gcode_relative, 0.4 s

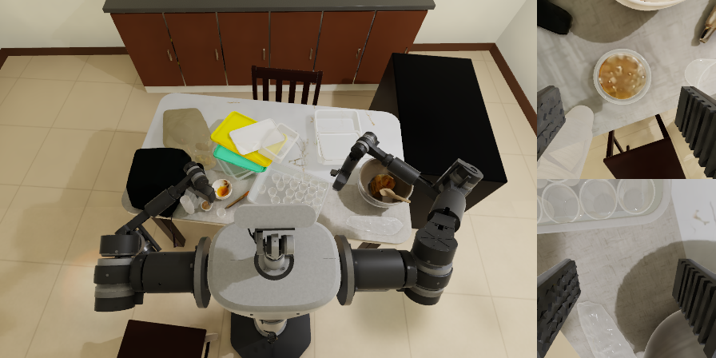R 492 -318 151, 4 7 -100, 87 -49 0, 57. L 449 311 92, 0 0 -100, -52 -85 0, 66. Camera -179 15 1399, 49 -1 -87, -2 -100 0

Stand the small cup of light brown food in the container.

T1 G91 G1 X0.0 Y0.0 Z0.0 A0.0 B0.0 C0.0 S57.2
T2 G91 G1 X0.0 Y0.0 Z-22.2 A0.0 B0.0 C0.0 S66.1
